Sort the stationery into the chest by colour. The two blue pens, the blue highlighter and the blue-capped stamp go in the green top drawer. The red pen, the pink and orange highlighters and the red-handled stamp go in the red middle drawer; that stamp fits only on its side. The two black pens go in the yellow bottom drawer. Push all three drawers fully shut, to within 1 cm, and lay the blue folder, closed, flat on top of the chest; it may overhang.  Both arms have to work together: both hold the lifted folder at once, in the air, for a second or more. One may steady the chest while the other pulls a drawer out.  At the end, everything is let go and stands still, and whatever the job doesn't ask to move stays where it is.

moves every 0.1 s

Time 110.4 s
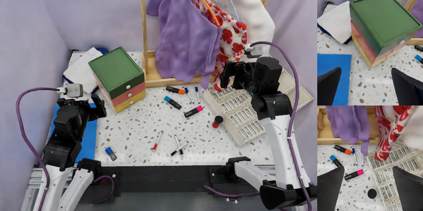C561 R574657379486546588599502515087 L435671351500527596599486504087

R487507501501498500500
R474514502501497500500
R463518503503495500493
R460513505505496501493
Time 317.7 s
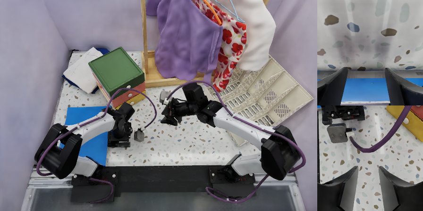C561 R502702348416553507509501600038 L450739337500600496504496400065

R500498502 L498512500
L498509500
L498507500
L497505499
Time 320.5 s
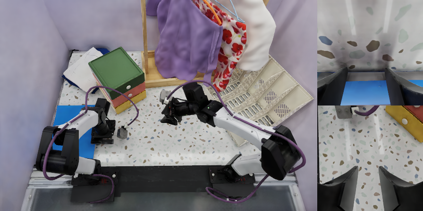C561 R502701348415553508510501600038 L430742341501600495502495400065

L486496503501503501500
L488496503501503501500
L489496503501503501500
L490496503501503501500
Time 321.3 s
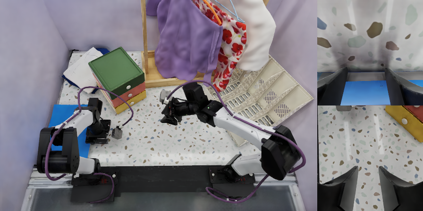C561 R502701348415553508510501600038 L425742342501600495499495400065

L498496501501497501500
L498496501501497501500
L498496501
L498496501
L498496501
L498496501
L498496501
L499496502
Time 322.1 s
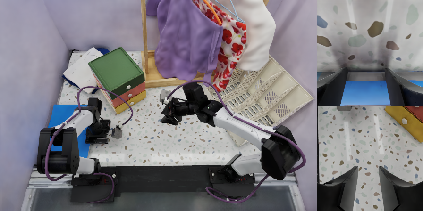C561 R502701348415553508510501600038 L425742342501600496501496400065

L499497501
L499498501
L499498501
L500498501
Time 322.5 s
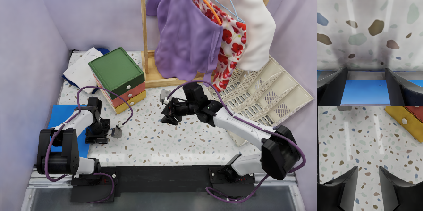C561 R502701348415553508510501600038 L425741342501600496502496400065

hold
hold
hold
hold
L505495501
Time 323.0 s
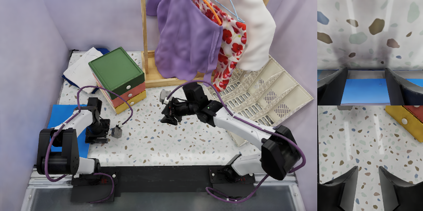C561 R502701348415553508510501600038 L425741342500600496502496400065

L509489501
L509475501
L508464499
L505469496
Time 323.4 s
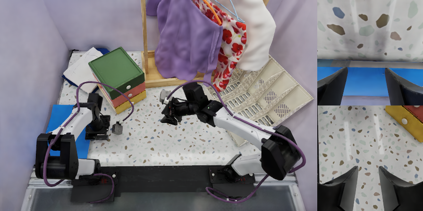C561 R502701348415553508510501600038 L426732345500600500503500400065

L502473491496497499500
L502479486493494498500
L500485485492487495500
L499490487493481492500
